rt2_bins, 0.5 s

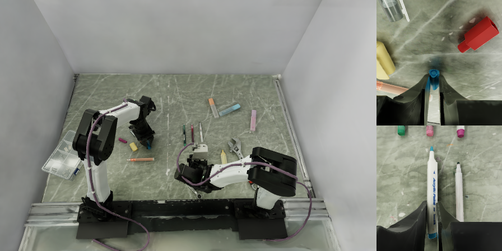R 195 -58 20, 81 1 -58, 2 -100 1, 12. L 296 161 17, -1 1 -100, 53 -85 -1, 11. Camera -179 18 968, 52 -4 -85, -3 -100 3

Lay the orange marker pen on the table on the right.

0 128 128 176 128 128 127 179 129 127 170 128 128 128 167
